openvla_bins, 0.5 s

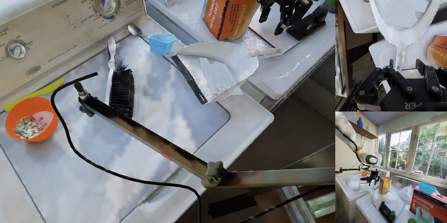R 273 -229 568, 4 55 84, -42 -75 51, 54. Camera 533, 0 -46 -89

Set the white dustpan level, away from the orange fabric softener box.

130 149 160 128 129 127 150
